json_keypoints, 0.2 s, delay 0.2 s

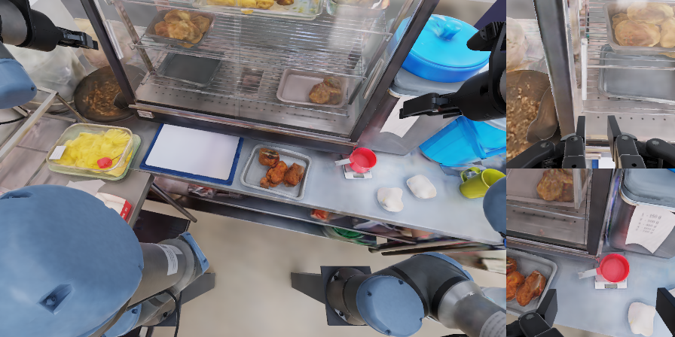R 375 -364 416, 47 -1 -88, 0 -100 1, 87. L 614 438 412, 71 -12 -70, -16 -99 1, 22. Camera 75 2 767, 43 0 -90, 0 -100 0
{"right": {"points": [317.9, -362.6, 521.3, 375.0, -310.7, 414.9, 374.5, -418.1, 416.4]}, "left": {"points": [529.1, 452.8, 496.0, 610.8, 417.7, 412.7, 617.4, 458.8, 412.3]}}

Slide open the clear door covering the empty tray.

{"left": {"points": [579.3, 461.7, 470.7, 665.0, 421.4, 394.1, 673.8, 462.3, 393.9]}}
